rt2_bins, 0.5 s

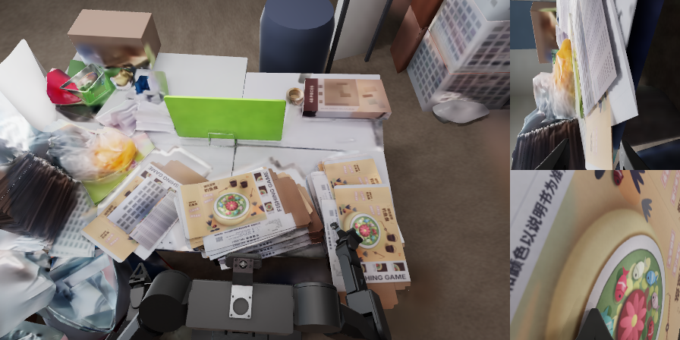R 391 -467 64, 68 -40 -61, 32 -58 74, 0. L 185 463 52, 94 24 -24, -23 -6 -97, 32. Camera -101 -35 1410, 51 2 -86, 5 -100 1

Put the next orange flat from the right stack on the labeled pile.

0 108 129 143 128 127 127 255 128 128 128 128 128 128 169
